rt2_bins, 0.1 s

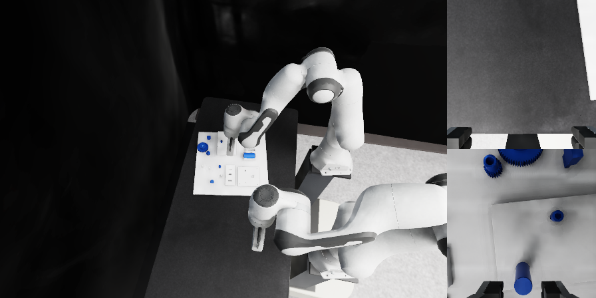R 500 -220 75, 0 0 -100, 6 -100 0, 29. L 324 256 301, -4 0 -100, 0 -100 0, 78. Camera 400 562 1298, 10 -52 -85, -98 -18 0

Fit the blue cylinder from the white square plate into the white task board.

0 128 128 128 128 128 128 160 128 128 128 128 128 128 0
